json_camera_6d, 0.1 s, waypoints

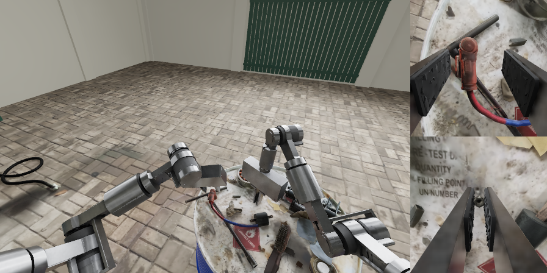R 212 261 793, 0 83 56, 62 44 -65, 8. L 26 209 775, 31 53 79, 95 -12 -29, 47. Base. Camera 688, 0 -83 -55
{"right": {"position": [0.212, 0.261, 0.793], "rotation": [0.781, -0.350, 0.518, 0.625, 0.439, -0.645], "gripper": 0.008}, "left": {"position": [0.026, 0.209, 0.775], "rotation": [0.058, -0.839, 0.541, 0.949, -0.123, -0.292], "gripper": 0.047}, "base": [0.000, 0.000, 0.000]}

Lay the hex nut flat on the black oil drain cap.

{"right": {"position": [0.212, 0.258, 0.790], "rotation": [0.793, -0.349, 0.500, 0.610, 0.456, -0.649], "gripper": 0.000}, "left": {"position": [0.026, 0.209, 0.775], "rotation": [0.054, -0.839, 0.542, 0.949, -0.125, -0.288], "gripper": 0.046}, "base": [0.000, 0.000, 0.000]}
